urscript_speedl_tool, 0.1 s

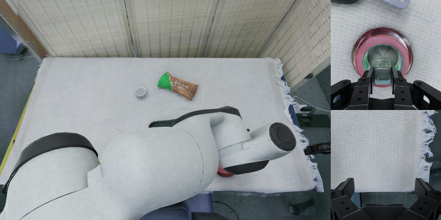R 544 617 115, 0 100 1, 100 0 4, 85. L 277 723 109, 0 100 0, 97 0 23, 22. Camera 832, 1 92 40, 100 -1 0

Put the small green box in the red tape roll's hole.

speedl(in_tool([0.000, 0.000, 0.000, 0.00, 0.00, 0.00]), a=5) # right
rq_move(0) # right
speedl(in_tool([0.010, -0.003, 0.073, 0.01, 0.00, 0.02]), a=5) # left
rq_move(255) # left
